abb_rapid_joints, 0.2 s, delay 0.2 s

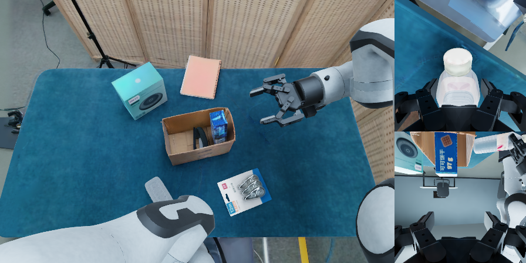R joints -14 27 -5 -103 59 71 -4, 526 -178 297, -28 94 -20, -96 -29 0, 77. L joints -4 10 -48 -162 76 142 -26, 226 42 32, 39 30 -87, -61 79 0, 65. Camera 224 -31 830, 38 2 -92, 6 -100 0
T_ROB_R: MoveAbsJ [-13.9,27.2,-4.6,-102.6,59.2,71.1,-4.2], vmax, fine, tool0;
T_ROB_R: g_MoveTo 76.5;
T_ROB_L: MoveAbsJ [-3.9,9.7,-48.0,-162.0,76.0,141.7,-25.9], vmax, fine, tool0;
T_ROB_L: g_MoveTo 65.2;

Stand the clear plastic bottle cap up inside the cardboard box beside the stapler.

T_ROB_R: g_MoveTo 76.3;
T_ROB_L: MoveAbsJ [-4.4,9.5,-47.9,-162.0,75.6,141.7,-25.5], vmax, fine, tool0;
T_ROB_L: g_MoveTo 16.1;
